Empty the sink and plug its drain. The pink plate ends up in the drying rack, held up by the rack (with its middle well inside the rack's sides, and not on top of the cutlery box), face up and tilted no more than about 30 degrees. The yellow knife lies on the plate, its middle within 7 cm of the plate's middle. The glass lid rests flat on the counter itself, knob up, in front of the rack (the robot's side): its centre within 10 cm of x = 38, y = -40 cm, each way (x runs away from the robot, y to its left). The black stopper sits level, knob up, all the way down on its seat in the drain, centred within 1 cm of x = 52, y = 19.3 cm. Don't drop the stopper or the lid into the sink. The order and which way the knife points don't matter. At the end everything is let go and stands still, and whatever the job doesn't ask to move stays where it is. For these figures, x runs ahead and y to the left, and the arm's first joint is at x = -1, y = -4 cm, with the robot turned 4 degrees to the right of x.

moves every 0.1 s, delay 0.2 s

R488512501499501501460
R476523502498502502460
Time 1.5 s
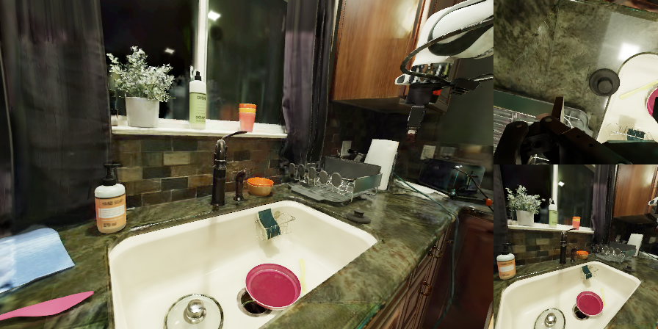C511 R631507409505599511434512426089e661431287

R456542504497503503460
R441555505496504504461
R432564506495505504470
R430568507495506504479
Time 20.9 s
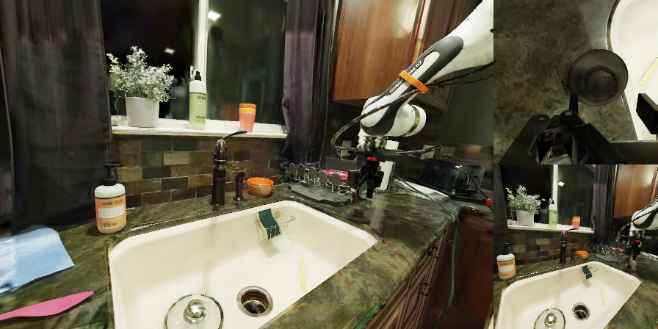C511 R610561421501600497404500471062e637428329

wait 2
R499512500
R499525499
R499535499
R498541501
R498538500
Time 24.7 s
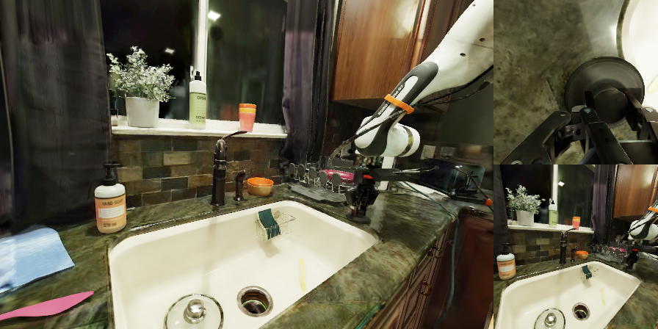C511 R609576421501600497404500471034e631432339

R501501500499500499466
hold
hold
hold
hold
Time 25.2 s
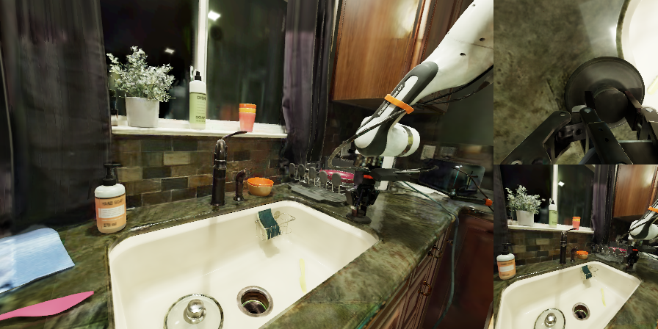C511 R610576421501600497404500471034e631432339

R501488501
R501474502
R486459496501499500490
R472445490502498500490
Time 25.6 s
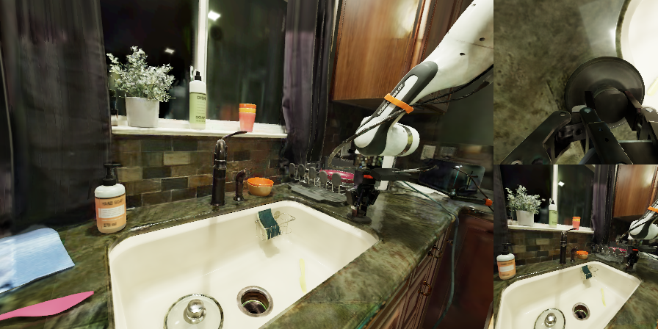C511 R610576420501600495404500471034e631431338

R447455478503496501490
R427469467503495501490
R416489461502494500490
R415504458502493499490
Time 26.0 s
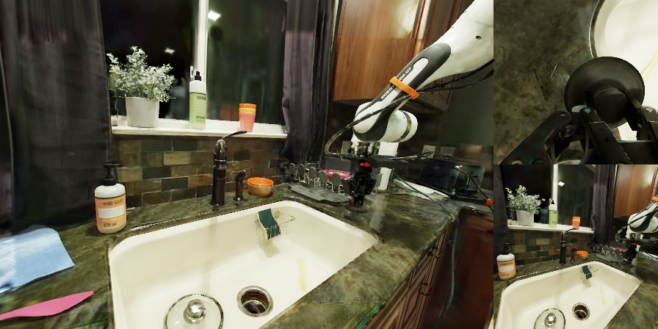C511 R601564418501600495405499468034e633429332

R417517459502493499490
R419524464502493500490
R419534471503493500490
R418541475503493501490
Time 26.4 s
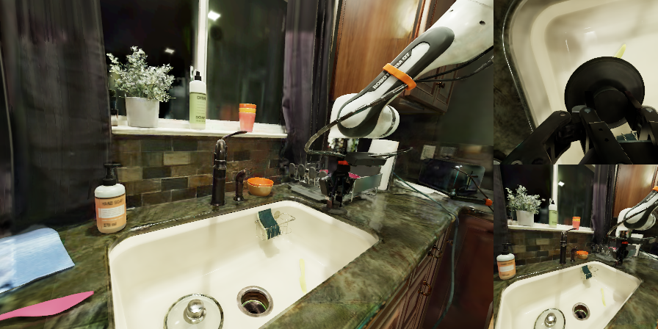C511 R575564404502600495409500459034e629429329

R419550479502494501490
R420556480502493501490
R423563483502493501490
R424568484503493501490
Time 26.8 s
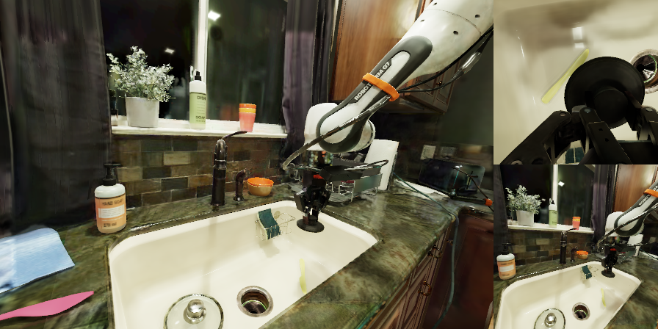C511 R553575393503600495413500451034e617434334

R426572485503494501490
R428576486503494502490
R437579489502495502490
R446581493502496502490
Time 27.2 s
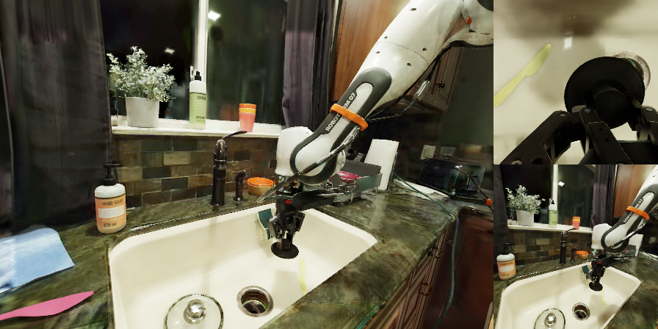C511 R533593385504600495417500444034e600445342

R460575499502498502490
R471568503503499502490
R479552506503500502490
R485539507504501502490
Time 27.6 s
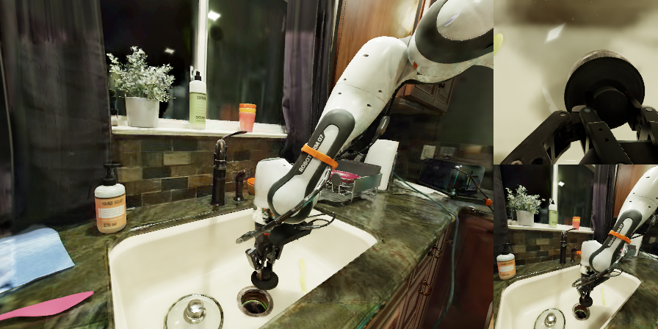C511 R521615380504600494420500440034e586461348

R487522508504501503490
R489510507504501503490
R490503506504501502490
R491499505503501502490
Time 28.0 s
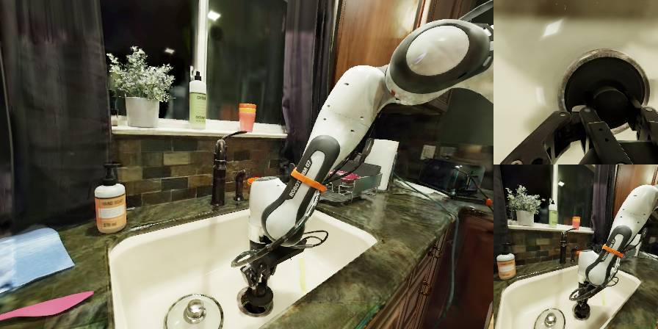C511 R519627381504600494420500440034e581471350

R493499504503501502490
R494500503503501502490
R495501503503500501490
R497501501
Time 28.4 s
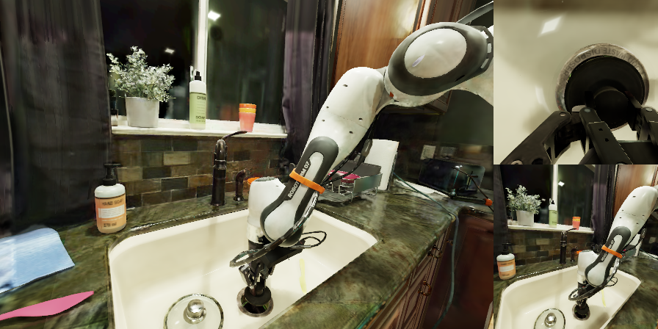C511 R518627382503600495420500440034e580472350

hold
hold
hold
hold
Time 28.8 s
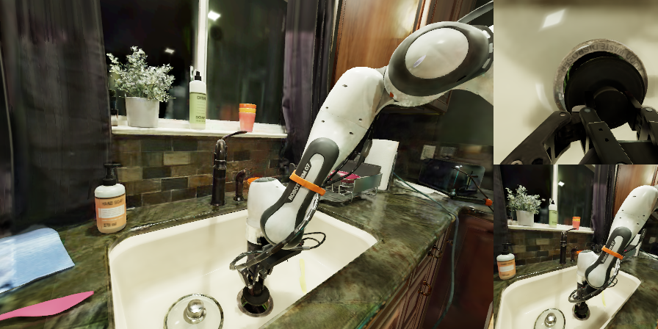C511 R517627382503600497420500440034e580472349

hold
hold
hold
hold
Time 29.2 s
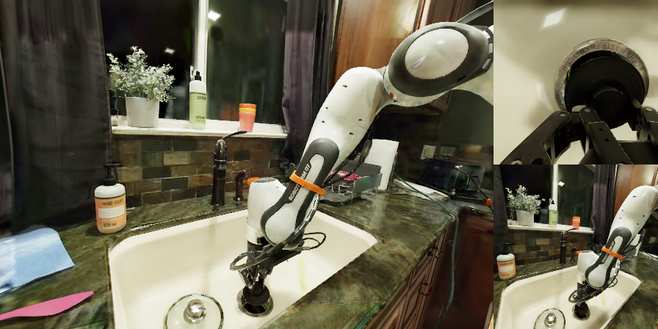C511 R517627382503600498420501440034e579473349

R500508500
R500516499
R500525499
R499530500
R498531500
R498528501
R498523502
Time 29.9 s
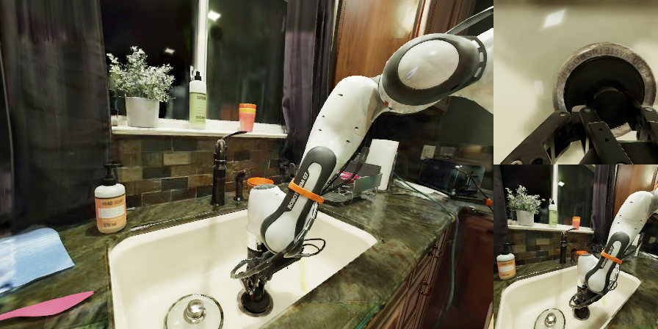C511 R517633382503600497420501440034e578477350

R500517500
R500514500
R499511500
R499510500
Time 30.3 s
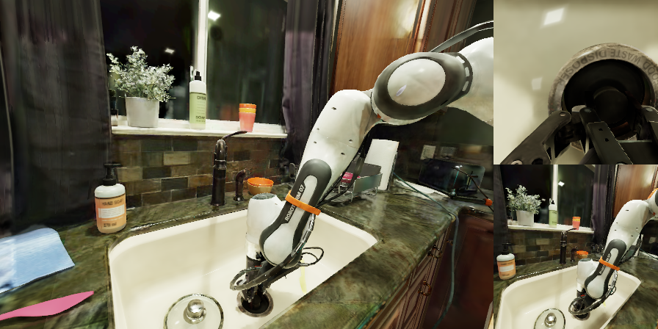C511 R517640382502600497420500441034e576482351

R499511501
R500511501
R500511501
R500508501
